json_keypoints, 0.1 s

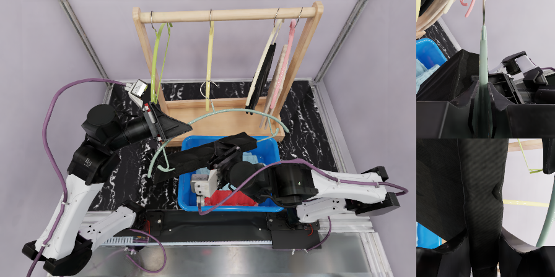R 130 1 383, 65 67 -35, 41 7 91, 26. L 162 83 457, 45 -89 -4, -49 -28 83, 11. Camera -165 22 957, 50 0 -87, -1 -100 -1
{"right": {"points": [51.9, -79.3, 425.1, 120.9, -0.2, 362.6, 139.8, 3.0, 404.4]}, "left": {"points": [107.3, 189.8, 461.5, 153.9, 78.5, 469.9, 169.2, 87.3, 444.2]}}

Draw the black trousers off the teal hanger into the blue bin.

{"right": {"points": [33.3, -90.7, 423.6, 113.0, -11.2, 380.9, 119.6, -10.3, 399.7]}, "left": {"points": [102.2, 192.3, 451.5, 151.5, 82.4, 453.9, 158.4, 87.0, 435.7]}}
